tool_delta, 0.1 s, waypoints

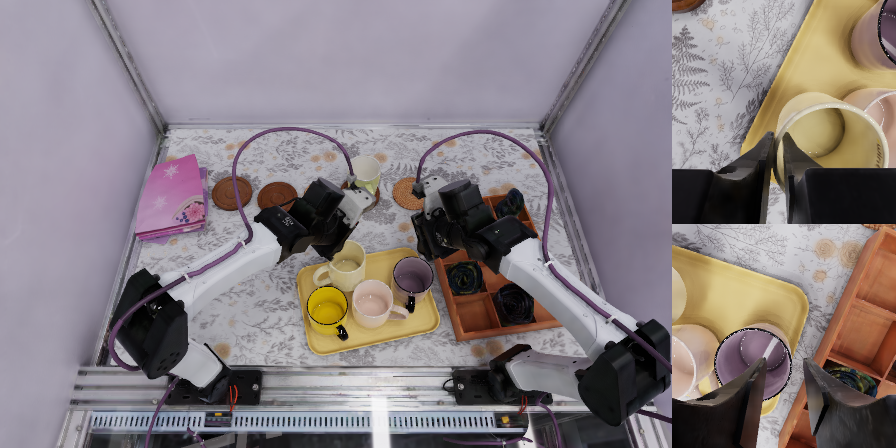R 188 813 443, -34 77 54, 86 1 52, 32. L -1 824 447, 49 77 40, 64 0 -77, 8. Camera 976, -1 86 52, 100 1 0

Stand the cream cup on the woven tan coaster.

R471501510497490501501 L499500501500499500492
